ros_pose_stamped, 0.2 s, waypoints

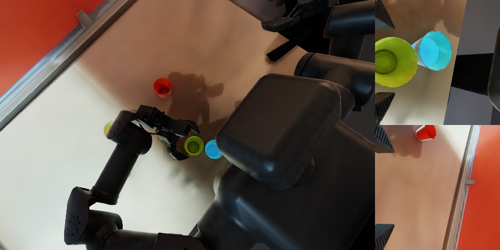R 267 -445 272, 74 33 -59, 41 -91 1, 108. L 167 36 60, -62 -16 -77, -25 97 0, 99. Camera 138 111 824, 13 -16 -98, -77 -63 0
right_pose: {position: {x: 0.2672, y: -0.4454, z: 0.2718}, orientation: {x: -0.872, y: -0.187, z: -0.442, w: 0.091}}
right_gripper: {position: 0.1078}
left_pose: {position: {x: 0.1668, y: 0.0363, z: 0.0601}, orientation: {x: 0.118, y: -0.932, z: 0.042, w: 0.339}}
left_gripper: {position: 0.0995}

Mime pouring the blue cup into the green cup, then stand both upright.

left_pose: {position: {x: 0.1580, y: 0.0365, z: 0.0511}, orientation: {x: 0.116, y: -0.933, z: 0.040, w: 0.338}}
left_gripper: {position: 0.0991}
